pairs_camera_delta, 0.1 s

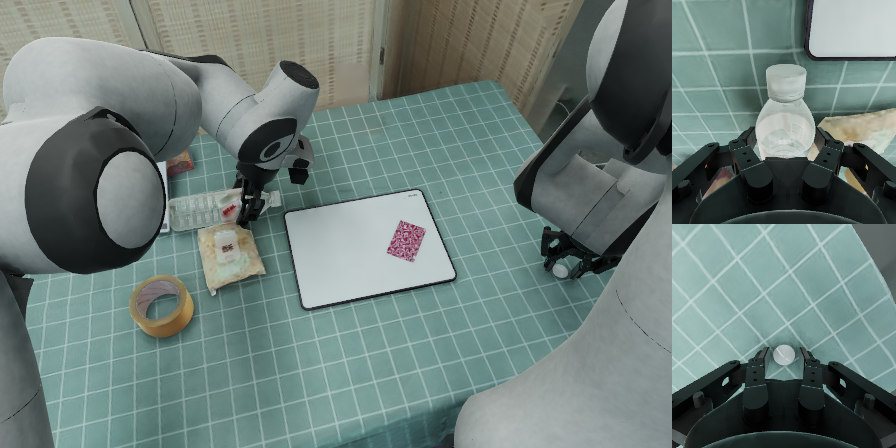R 429 81 894, -1 56 83, 92 33 -21, 38. L -192 -39 954, -42 58 70, 21 81 -55, 73. Camera 803, 1 -56 -83

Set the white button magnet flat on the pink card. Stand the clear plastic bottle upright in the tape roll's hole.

R: position x=-1 y=-1 z=-2 grip=-38 | L: position x=+0 y=-1 z=-1 rotation rx=-0.3 ry=-0.3 rz=+0.2 grip=-41
